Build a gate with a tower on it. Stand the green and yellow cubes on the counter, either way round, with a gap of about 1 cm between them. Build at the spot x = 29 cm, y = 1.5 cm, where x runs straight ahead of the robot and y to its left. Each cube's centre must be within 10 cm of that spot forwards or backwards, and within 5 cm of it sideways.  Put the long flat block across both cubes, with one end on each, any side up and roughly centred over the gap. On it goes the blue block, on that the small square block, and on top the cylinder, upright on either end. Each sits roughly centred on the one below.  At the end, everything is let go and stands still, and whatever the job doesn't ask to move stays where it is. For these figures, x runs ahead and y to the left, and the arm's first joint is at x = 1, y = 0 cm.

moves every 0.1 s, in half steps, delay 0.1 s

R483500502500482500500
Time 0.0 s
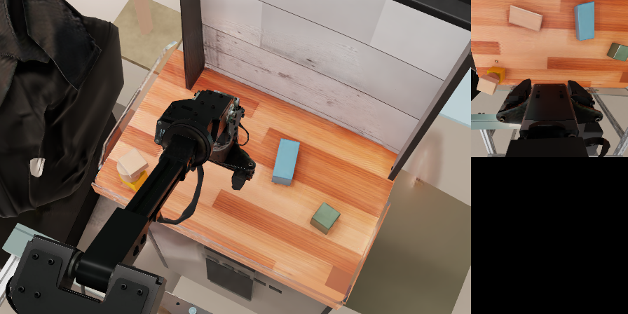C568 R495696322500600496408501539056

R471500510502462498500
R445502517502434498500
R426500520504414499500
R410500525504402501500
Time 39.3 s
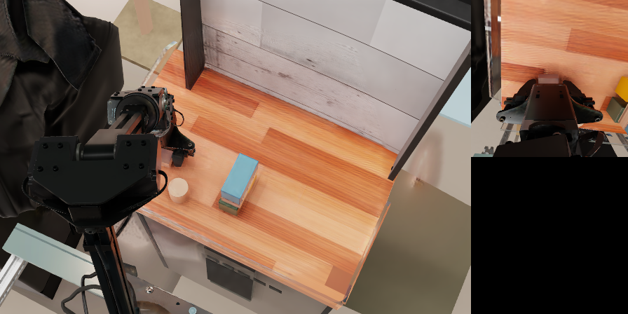C568 R475721338500600501404500527031

R498500498500500500486
R500500500500500500488
R514484493500502500488
R528468486500504502488
R551444472498506500490
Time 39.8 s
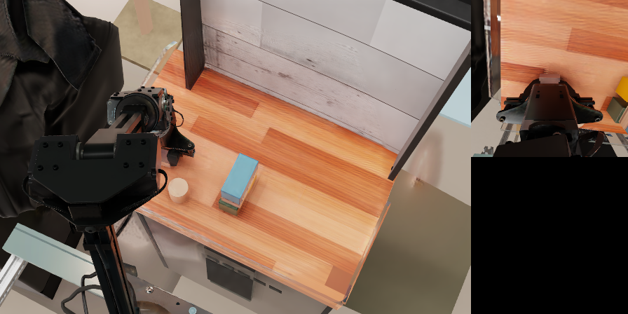C568 R477718335500600498404500528029

R574422469502512498490
R587410468504516499490
R594406465504516499490
R589420467505516497490
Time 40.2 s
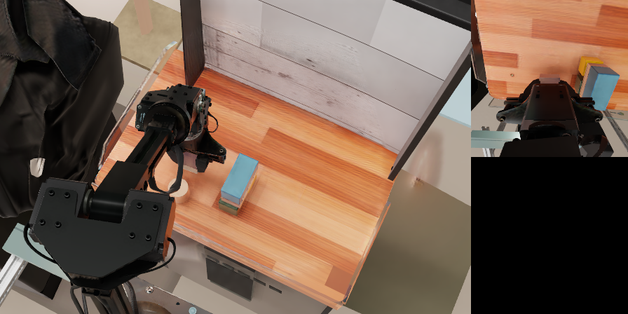C568 R492702328498600498407499537029

R583434467505516497490
R559474476503510497490
R539508482501508496490
R519522488
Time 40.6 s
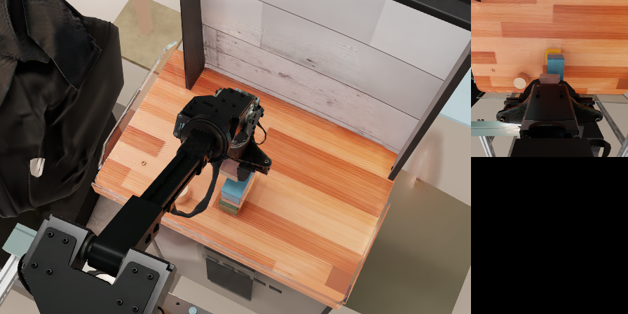C568 R501697324500600501410500543029

R510520492
R507512497
R505504497
R505500497
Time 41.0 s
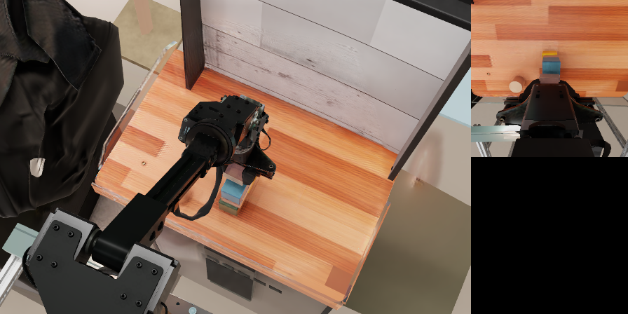C568 R502699324500600500410500543029

R506500499
R507500497
R507500497
R504500499
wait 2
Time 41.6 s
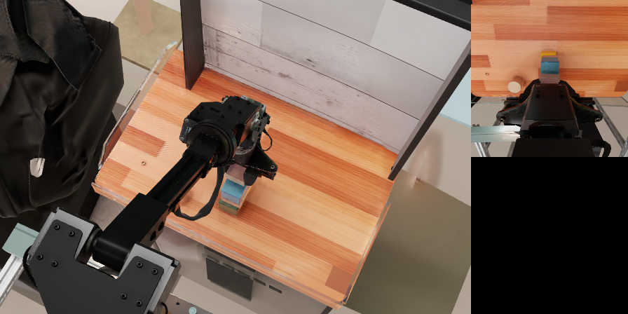C568 R502700324501600500410500543029

hold
R500506500
R498510500
R498514498500498502490
R498514498
R498512498
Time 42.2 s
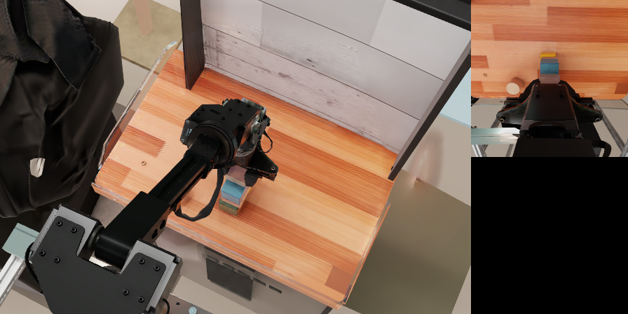C568 R503702324501600501409500542029

R498508500
R500504500
hold
R498502500498500500515
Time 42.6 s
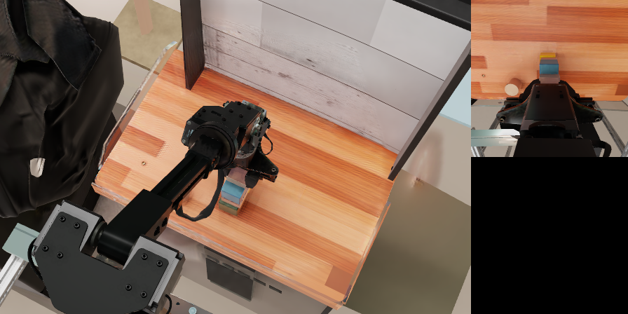C568 R503702324501600501409500542030

R498502500498500500515
R498502500500500502511
hold
R500484502
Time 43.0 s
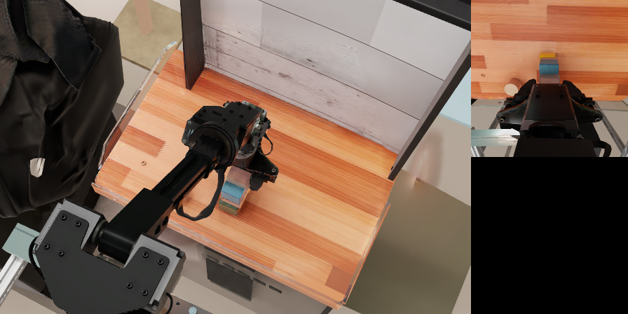C568 R503702324501600500409500541042

R502468502500500498500
R497452503502498498500
R494440507504496499500
R472450504502492498506
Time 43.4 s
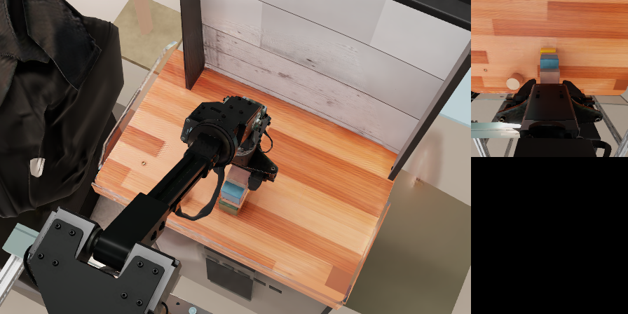C568 R502695323499600498409500541043

R453470500502488498506
R430504501502480500507
R420530501504476501500
R420554499500476502500
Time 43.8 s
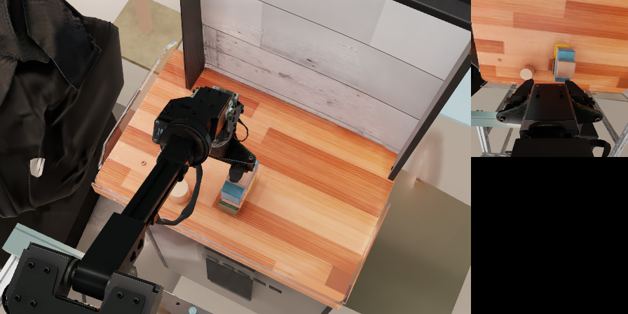C568 R491696323500600500405500530050

R427562498498478502500
R449562497498486502500
R471560494498492502500
R486544497
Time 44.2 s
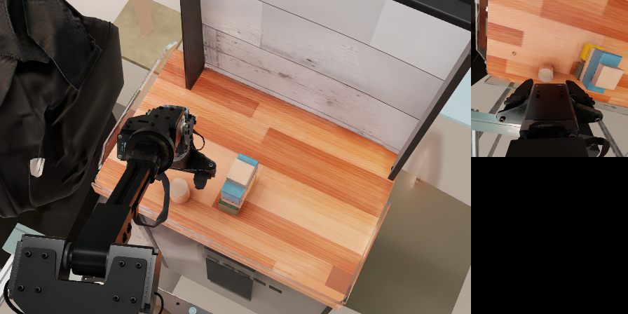C568 R482708323501600501402501519050

R491532496
R494516499
R494506499
R494500501
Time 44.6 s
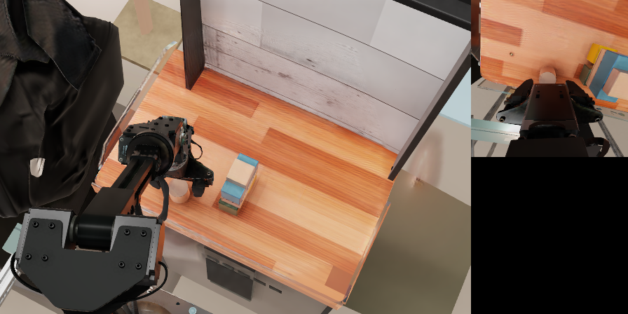C568 R482711323501600500402501519050

R496500501
R496500501
R494500501
hold
hold
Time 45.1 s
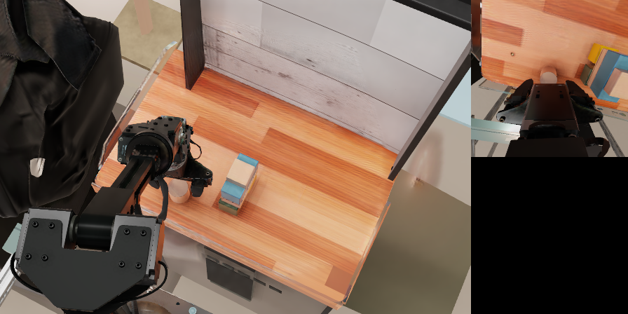C568 R481711323500600501402500519050

hold
hold
R500510500
R500518500500498500500
R500526498
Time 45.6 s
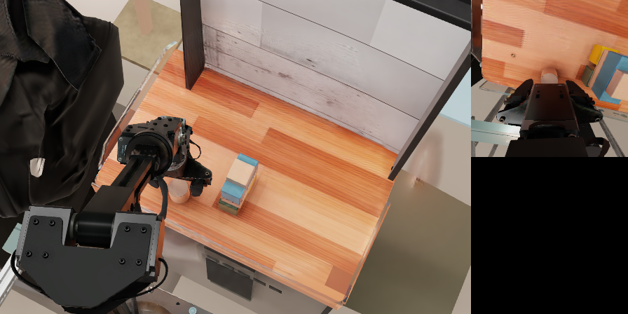C568 R481713323500600501402500519050

R500530498
R498528498
R500524498
R500518498500498500490
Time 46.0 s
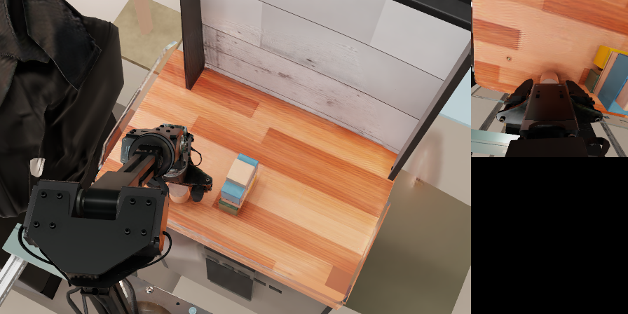C568 R481718323500600501402500520049

R500514498500498500490
R500506498498498500470
R500500500498498500475
R500498502500496500486
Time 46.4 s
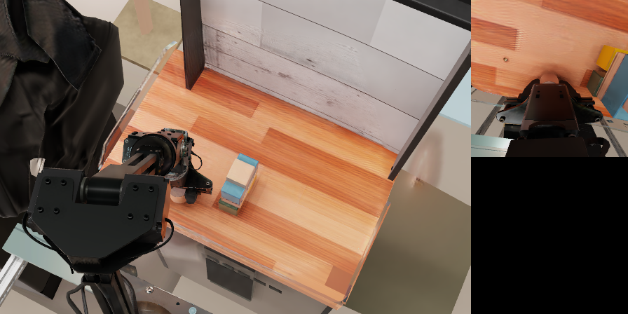C568 R481720323500600501402500520029

R500498502500498500489
R501480504502496498489
R503462507502494498489
R511436505502498498490
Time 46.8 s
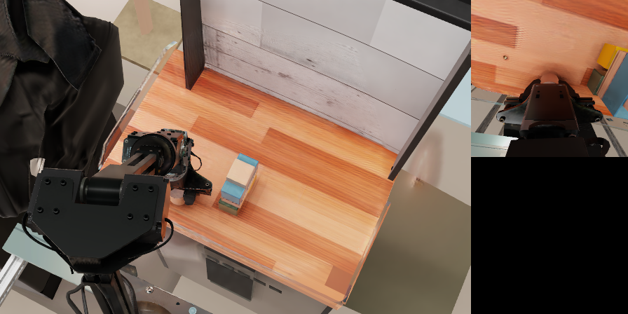C568 R481716322499600498402500520029

R519412508504502499490
R543400510
R565398510507500497490
R580410508505504497490
